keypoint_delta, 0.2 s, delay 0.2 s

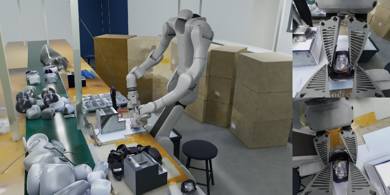R -73 865 1816, 12 93 -33, -99 9 -11, 45. L -69 889 1806, -18 67 72, 96 -6 29, 80. Camera 916, 0 34 94, 100 0 0

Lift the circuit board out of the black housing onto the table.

R501507500505500500496501499 L500500500494500498506500502
